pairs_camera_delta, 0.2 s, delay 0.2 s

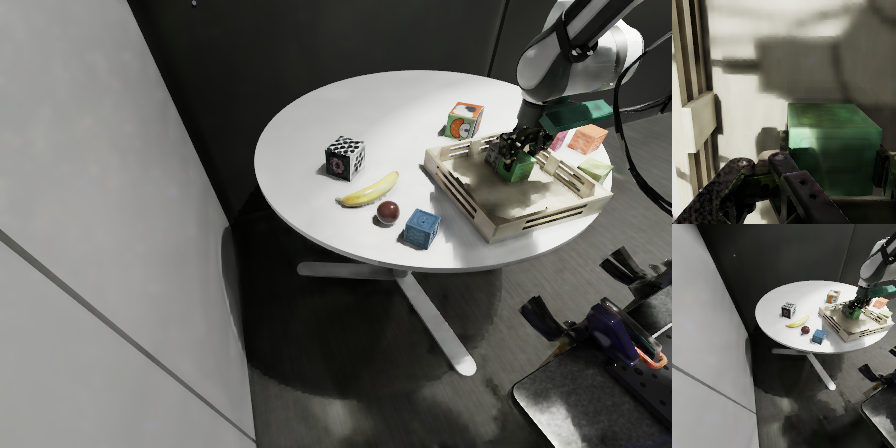R 439 -144 784, 7 70 71, -96 24 -14, 52. Camera 534, -7 -70 -71

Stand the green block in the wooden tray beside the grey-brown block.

position x=+0 y=+0 z=+0 rotation rx=+0.0 ry=+0.1 rz=+0.0 grip=+34
